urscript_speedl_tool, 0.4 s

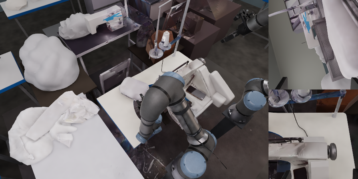R 594 638 859, -31 86 41, 79 -1 62, 87. L 29 1080 693, -41 -3 91, -31 94 -11, 88. Camera 1201, -1 81 58, 100 1 0

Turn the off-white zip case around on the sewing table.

speedl(in_tool([0.000, 0.000, 0.000, 0.00, 0.00, 0.00]), a=5) # right
rq_move(0) # right
speedl(in_tool([0.041, 0.095, -0.035, -0.12, -0.09, -0.39]), a=5) # left
rq_move(0) # left
